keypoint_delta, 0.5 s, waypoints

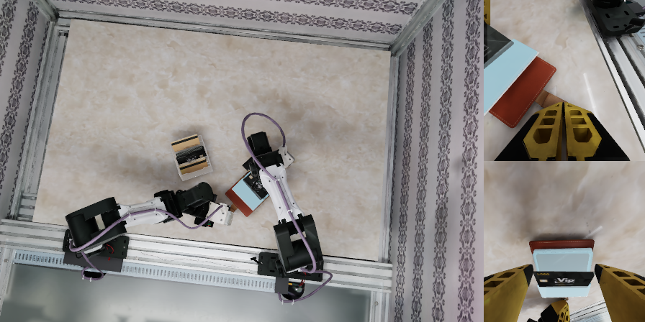R 67 1400 198, 1 100 -1, 69 -2 -72, 84. L -56 1435 85, 70 69 -17, -26 2 -97, 0. Camera 1451, 0 98 18, 100 0 0

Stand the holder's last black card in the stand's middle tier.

R504500503509500503503500512 L494515496486513501485514502
